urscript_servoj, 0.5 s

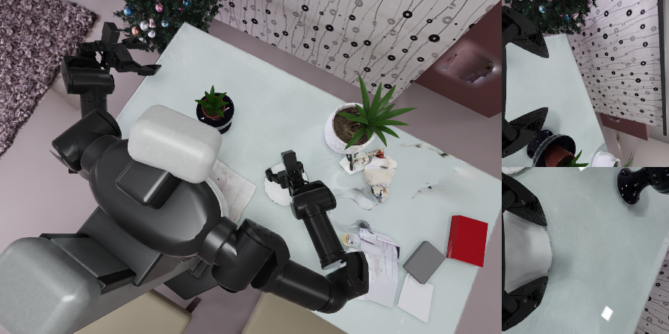R joints -22 -61 60 -116 -47 35 -1, 356 -152 0, 37 45 -81, 78 -63 0, 92. L joints 12 16 45 -133 -18 55 -80, 379 444 233, 75 -30 -59, -38 -92 -2, 92. Camera 52 -214 1199, 18 13 -97, 58 -82 0
servoj([-0.3917, -1.0712, 1.0472, -2.0268, -0.8284, 0.6120, -0.0248]) # right
rq_move(0) # right
servoj([0.2075, 0.2807, 0.7787, -2.3181, -0.3176, 0.9682, -1.3977]) # left
rq_move(0) # left

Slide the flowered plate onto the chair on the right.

servoj([-0.3354, -1.1628, 1.0511, -2.0535, -0.8220, 0.5285, -0.0169]) # right
